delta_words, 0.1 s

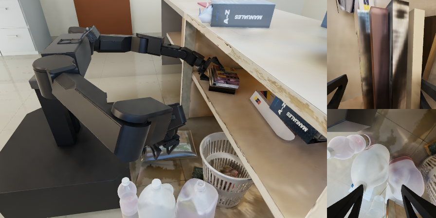R -6 606 568, -11 99 -9, 80 14 58, 60. L 309 502 1100, 82 43 -37, -43 90 7, 100. Camera 573, 0 56 83, 100 0 0

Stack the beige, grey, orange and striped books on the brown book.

R right 0 open 1 L left 30 up 6 away 5 tipleft 2 open 1
